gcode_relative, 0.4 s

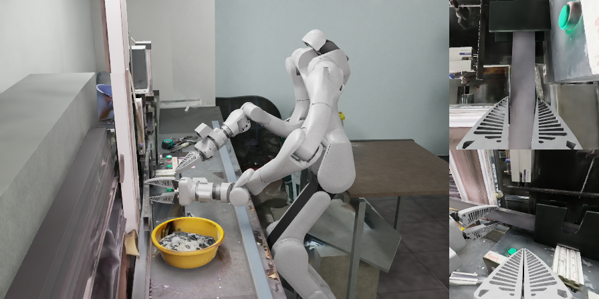R 547 33 146, 79 36 -50, 42 -91 0, 0. L 657 198 143, 98 -21 0, 0 3 -100, 50. Camera 546 1784 871, -10 -93 -34, -99 11 0

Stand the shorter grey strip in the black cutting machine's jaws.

T1 G91 G1 X5.0 Y7.3 Z-2.1 A0.2 B0.2 C0.5 S0.0
T2 G91 G1 X0.8 Y-1.4 Z-6.4 A0.1 B0.0 C0.0 S9.5
